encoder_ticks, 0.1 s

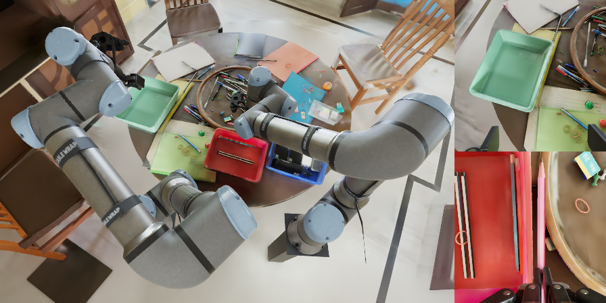R joints -46 -95 -118 -57 90 -33, 430 -76 92, 0 0 -100, 97 -24 0, 6. L joints -45 -52 -111 -86 71 42, 366 361 393, 46 0 -89, -1 -100 -1, 87. Camera -200 7 1017, 48 2 -88, 5 -100 1
1527,966,710,1396,3072,1676,6,1540,1453,781,1066,2855,2530,87

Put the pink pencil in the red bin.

1618,1016,596,1461,3072,1772,0,1540,1453,781,1066,2855,2530,88
